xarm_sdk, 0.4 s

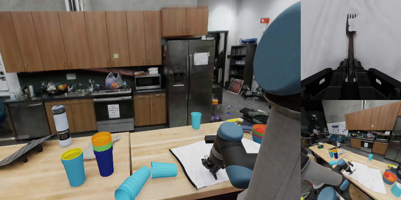R 357 17 25, 42 -14 -90, -32 -95 0, 11. Camera -152 428 540, 93 -24 -27, -26 -96 -6
arm.set_servo_cartesian([356.8, 17.5, 24.6, -179.8, -26.1, -18.6])
arm.set_gripper_position(111)

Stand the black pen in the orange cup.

arm.set_servo_cartesian([358.2, 18.2, 47.2, -179.8, -25.9, -18.8])
arm.set_gripper_position(0)
